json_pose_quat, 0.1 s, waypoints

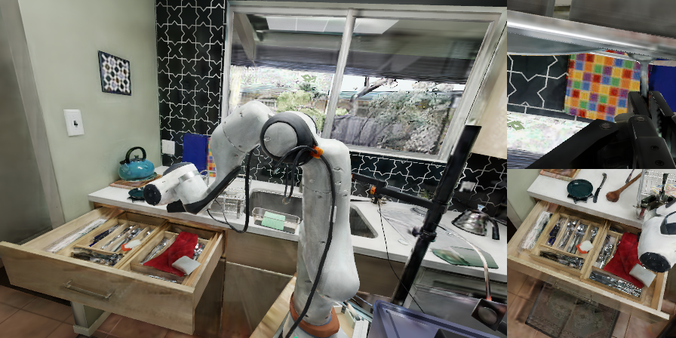R 638 -54 165, 49 -83 -26, 82 54 -17, 9. Camera -86 472 529, 57 -77 -29, -78 -61 10
{"arm": {"position": [0.638, -0.054, 0.165], "rotation": [0.499, 0.331, 0.722, -0.348], "gripper": 0.009}}

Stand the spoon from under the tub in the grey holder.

{"arm": {"position": [0.641, -0.057, 0.153], "rotation": [0.495, 0.329, 0.728, -0.343], "gripper": 0.000}}
